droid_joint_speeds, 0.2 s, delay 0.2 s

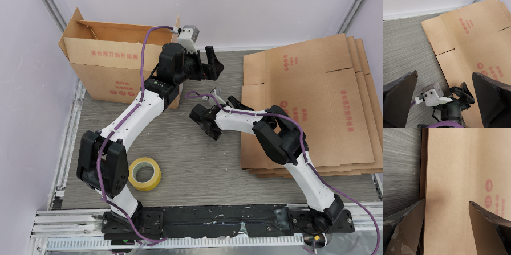R joints 48 138 98 -47 70 20, 396 -98 49, 71 -61 -35, -2 -51 86, 63. L joints -25 96 78 1 12 -21, 447 42 281, 76 -59 -27, -47 -78 41, 79. Camera -148 64 963, 47 4 -88, 0 -100 -5

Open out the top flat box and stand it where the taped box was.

[-0.03, -0.21, -0.04, -0.05, -0.07, -0.06, 0.25, 0.00, 0.00, 0.00, 0.00, 0.00, 0.00, 0.05]
